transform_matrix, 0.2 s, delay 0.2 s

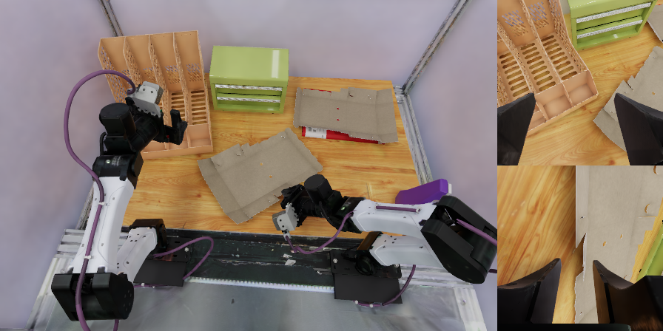R 181 -71 42, 26 71 -66, 58 43 69, 38. L 297 275 272, 92 -28 -26, -29 -96 0, 90. Camera -197 22 895, 50 3 -87, 7 -100 0
right matrix: -0.775 0.576 0.261 0.181 0.559 0.431 0.709 -0.071 0.296 0.695 -0.655 0.042; gripper: 0.038
left matrix: 0.248 -0.288 0.925 0.297 -0.078 -0.958 -0.278 0.275 0.966 -0.003 -0.260 0.272; gripper: 0.090

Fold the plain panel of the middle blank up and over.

right matrix: -0.783 0.564 0.263 0.183 0.544 0.415 0.729 -0.066 0.302 0.714 -0.631 0.048
